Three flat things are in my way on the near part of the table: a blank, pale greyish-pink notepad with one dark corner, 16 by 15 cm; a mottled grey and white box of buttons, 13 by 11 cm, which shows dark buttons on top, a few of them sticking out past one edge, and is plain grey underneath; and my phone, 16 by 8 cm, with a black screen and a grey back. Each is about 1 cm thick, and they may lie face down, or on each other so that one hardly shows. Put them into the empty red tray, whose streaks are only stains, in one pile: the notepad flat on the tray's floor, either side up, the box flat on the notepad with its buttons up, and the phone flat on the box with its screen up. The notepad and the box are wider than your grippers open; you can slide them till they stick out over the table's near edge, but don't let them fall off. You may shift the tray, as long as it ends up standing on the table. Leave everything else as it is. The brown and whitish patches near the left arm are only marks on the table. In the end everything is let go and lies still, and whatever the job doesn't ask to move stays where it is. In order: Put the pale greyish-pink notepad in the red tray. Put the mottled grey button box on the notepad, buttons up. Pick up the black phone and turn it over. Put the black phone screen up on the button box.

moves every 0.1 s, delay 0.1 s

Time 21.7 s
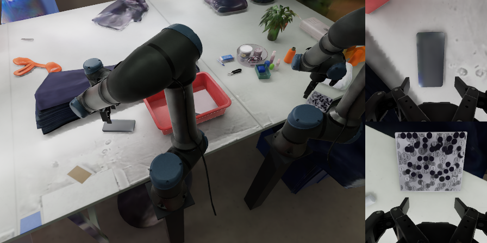C550 R675731492499600500433499426088 L411720441500600500497500400087

R510475486505527514460
R514481482506532517470
R519489477505536519485
R518489477505535520495
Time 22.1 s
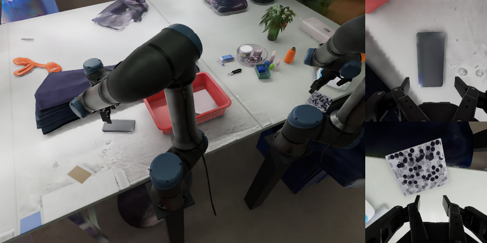C550 R679723486481597511411487456043 L411720441500600500497500400087

R520493477503535521500
R521495477502534523500
R524500477499533524500
R525502477499532526500
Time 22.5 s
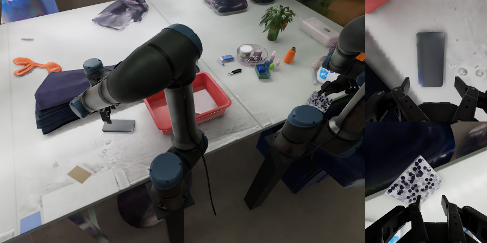C550 R687721478462589526408462496043 L411720441500600500497500400087

R526505477497531527500
R526506477497530528500
R525507479497527526500
R523507480497525524500
